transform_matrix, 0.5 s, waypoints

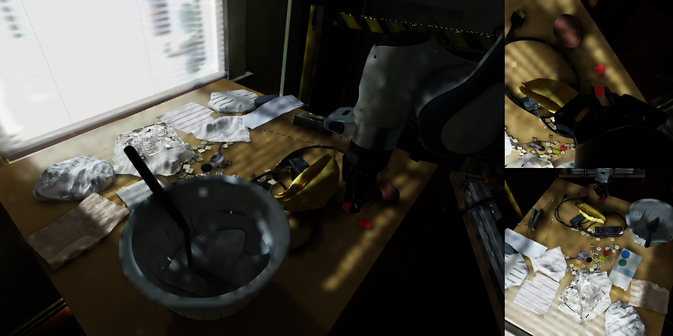R 375 -13 68, -1 0 -100, -41 91 0, 29. Camera 466 484 534, 20 -74 -64, -96 -28 2
matrix: -0.914 -0.406 -0.010 0.375 -0.406 0.914 -0.003 -0.013 0.010 0.002 -1.000 0.068; gripper: 0.029

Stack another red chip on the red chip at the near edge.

matrix: -0.936 -0.353 -0.001 0.351 -0.353 0.936 0.001 -0.016 0.001 0.001 -1.000 0.063; gripper: 0.000
